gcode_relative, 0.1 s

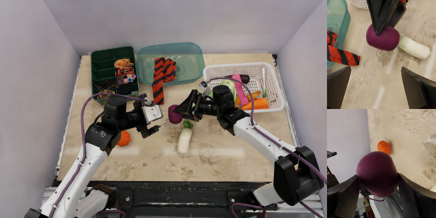R 341 3 177, 32 85 -42, -2 -43 -90, 62. L 303 101 235, 40 -78 -47, -91 -35 -20, 85. Camera 46 52 921, 38 2 -92, 1 -100 -2

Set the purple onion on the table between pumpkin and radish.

T1 G91 G1 X0.4 Y-0.2 Z-0.2 A0.0 B0.0 C0.0 S25.3
T2 G91 G1 X-0.1 Y-0.1 Z0.4 A0.0 B-0.1 C-0.2 S85.8
